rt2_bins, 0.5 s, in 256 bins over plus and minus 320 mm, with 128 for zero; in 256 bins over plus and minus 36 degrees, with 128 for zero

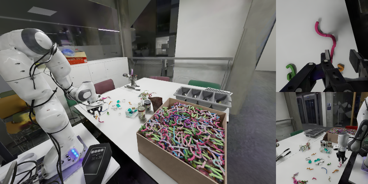R 277 174 77, 0 0 -100, -95 32 0, 38. Camera 6 -647 641, 66 63 -41, 66 -74 -7

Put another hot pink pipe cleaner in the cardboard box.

0 129 128 109 129 128 127 146
